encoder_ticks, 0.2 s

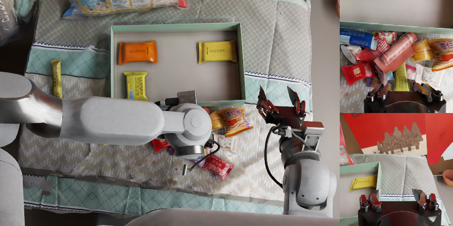R joints -88 86 38 106 7 -24 -12, 431 -233 112, 82 12 -56, 6 -99 -12, 69. L joints 9 -72 74 -93 -141 -5 -61, 287 -54 23, 3 -14 -99, 16 -98 14, 27. Camera 117 9 1176, 21 1 -98, 7 -100 0
1045,3029,2479,3250,2123,1775,1910,69,2154,1231,2888,994,447,1991,1354,27

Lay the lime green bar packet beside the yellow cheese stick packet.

1045,3029,2479,3250,2123,1775,1910,69,2157,1233,2892,966,452,1968,1341,22
